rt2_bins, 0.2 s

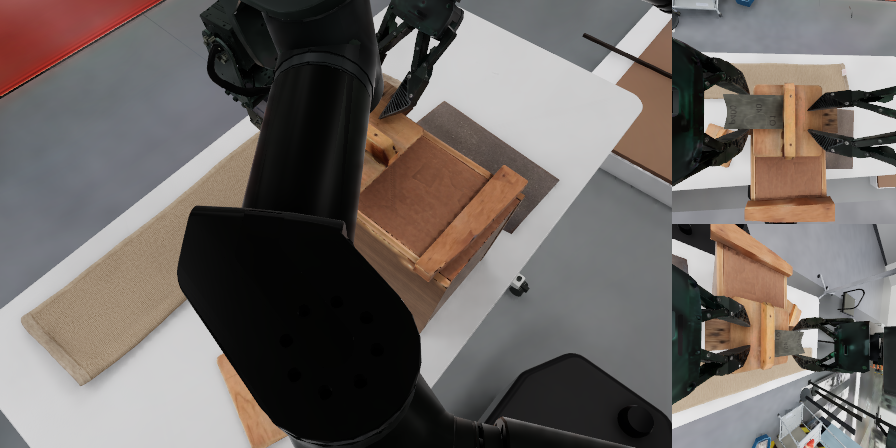R 550 -24 246, 3 68 -74, 100 1 6, 38. L 566 108 242, 6 -16 -99, -100 -1 -6, 64. Camera 234 389 780, 36 -38 -85, -73 -68 0

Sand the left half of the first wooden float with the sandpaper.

0 128 128 128 128 128 128 154 128 128 128 128 128 128 114
